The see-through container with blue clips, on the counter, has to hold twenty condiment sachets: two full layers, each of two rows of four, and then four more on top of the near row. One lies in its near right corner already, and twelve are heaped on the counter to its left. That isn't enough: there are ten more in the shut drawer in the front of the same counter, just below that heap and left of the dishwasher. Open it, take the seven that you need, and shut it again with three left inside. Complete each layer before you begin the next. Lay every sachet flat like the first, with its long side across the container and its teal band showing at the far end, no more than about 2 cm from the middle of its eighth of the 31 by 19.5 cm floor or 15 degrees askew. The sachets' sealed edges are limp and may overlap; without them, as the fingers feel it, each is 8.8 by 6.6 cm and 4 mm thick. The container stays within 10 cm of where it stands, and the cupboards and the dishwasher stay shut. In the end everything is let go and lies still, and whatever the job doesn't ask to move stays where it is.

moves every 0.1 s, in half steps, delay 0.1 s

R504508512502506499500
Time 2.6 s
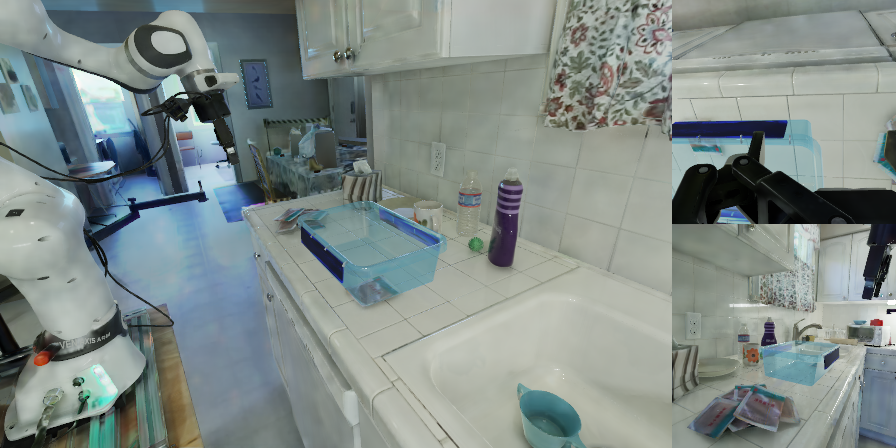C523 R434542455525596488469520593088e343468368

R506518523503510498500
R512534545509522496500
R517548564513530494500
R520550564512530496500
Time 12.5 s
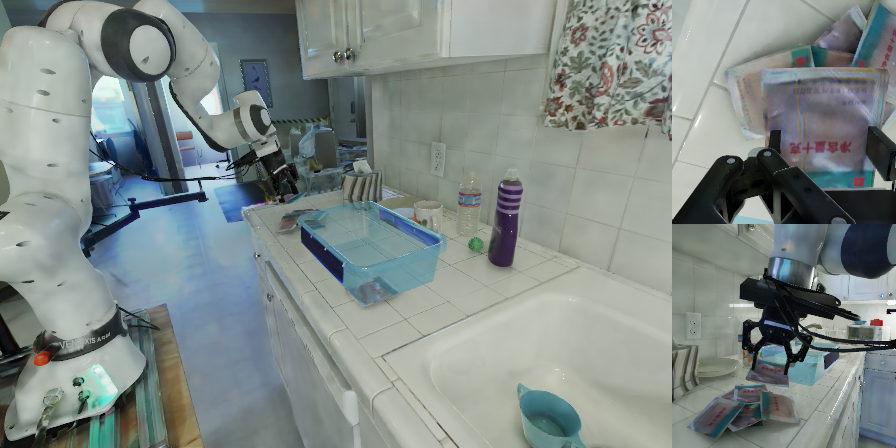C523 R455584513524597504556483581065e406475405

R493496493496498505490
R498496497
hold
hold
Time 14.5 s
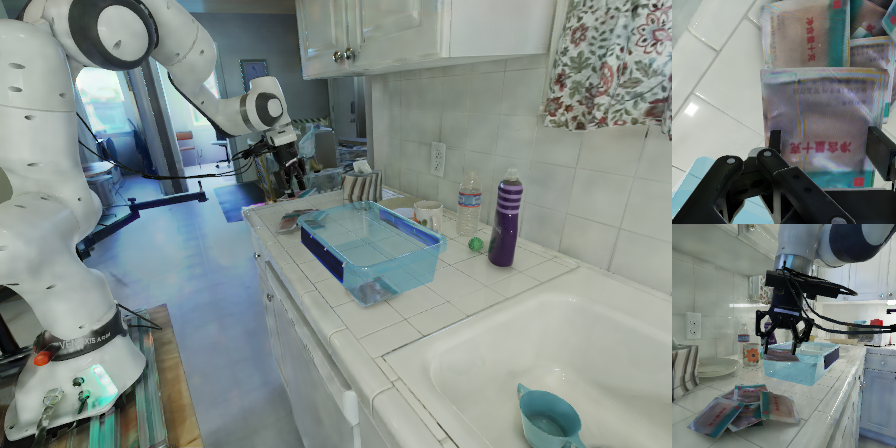C523 R464577500515599503540491591065e403471397

R532478427494478499490
R534484423494478499490
R535488420494476502490
R539490412494474502490
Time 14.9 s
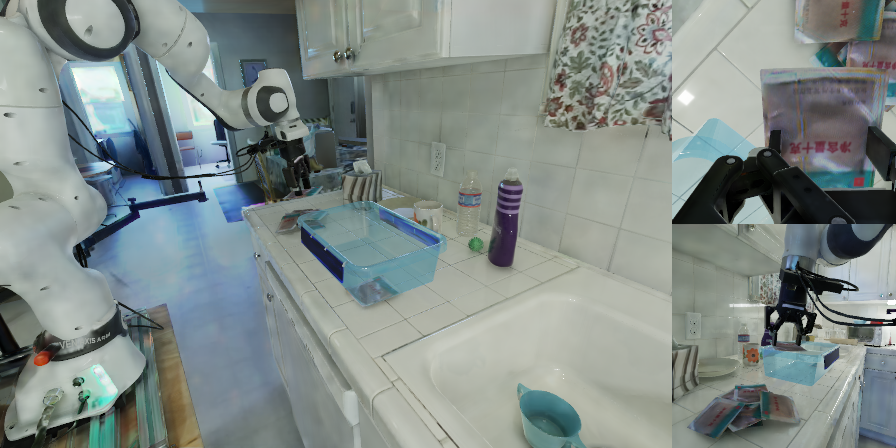C523 R470573491513599503528493596065e400468394

R534492426496478501490
R537496423496478501490
R539500419494476502490
R545502410494474502490
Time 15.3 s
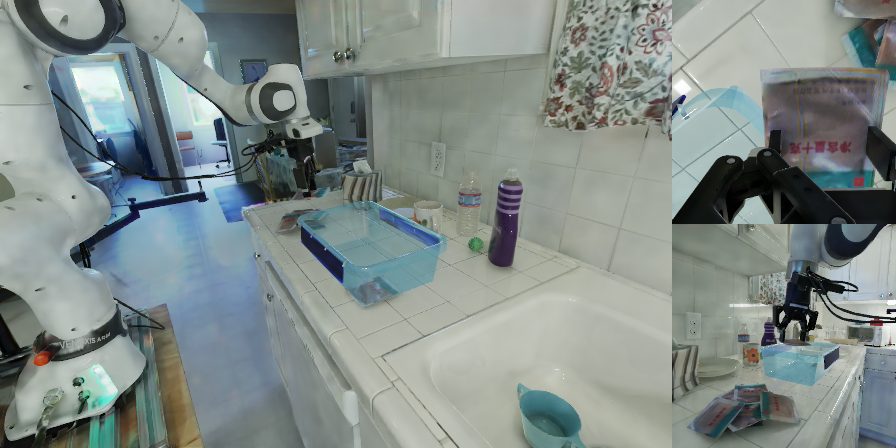C523 R476572481509600504516495599065e397467391

R539502422496480501490
R540502421496478501490
R541502418496476501490
R545500413494474502490
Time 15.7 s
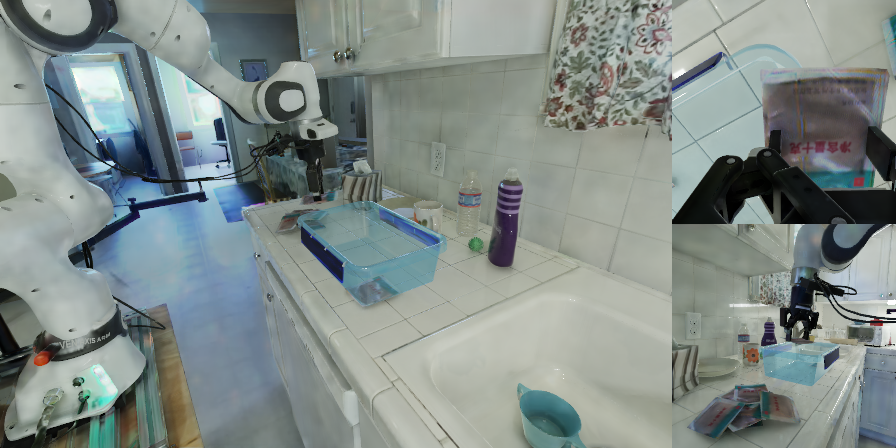C523 R483572470506600503503496600065e397467389

R538500425496480501490
R540500424497480502490
R541500423497476502490
R548498415496474505490
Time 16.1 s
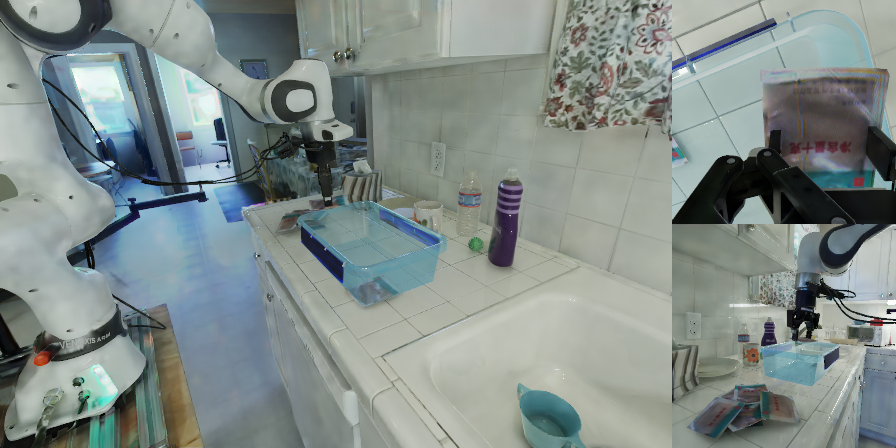C523 R489573460504600503491498600065e398467387

R542496430497480502490
R545496432498478504490
R548498433499476506490
R554502426499474506490
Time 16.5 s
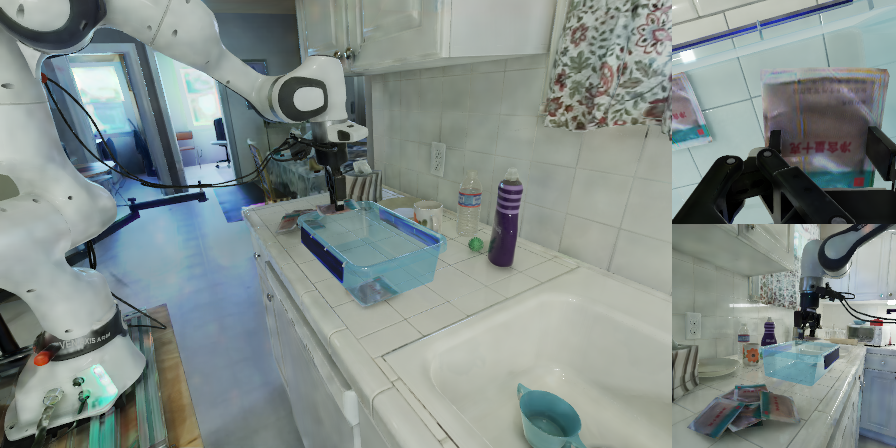C523 R495572448502600501478499598065e399467385

R548504440501478504490
R550514439502478506490
R549522434502476506490
R554526426500472507490
